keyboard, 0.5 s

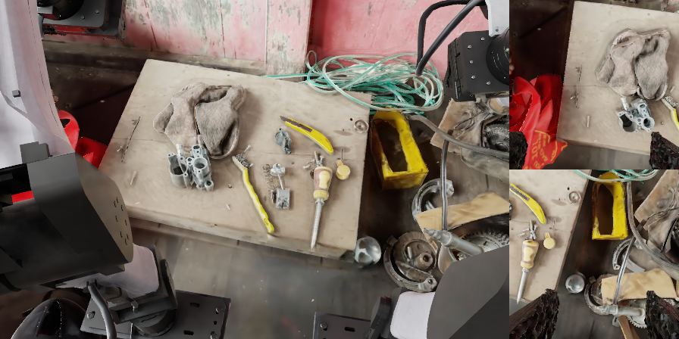R 264 416 359, 0 91 41, 100 -3 7, 55. L -206 390 431, 2 90 44, 100 2 -9, 75. Camera 701, 0 87 50, 100 0 0

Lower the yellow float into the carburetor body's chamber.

R> a16 f39 w8 k2 q19 l2 x1 L> a34 f1 w6 x1
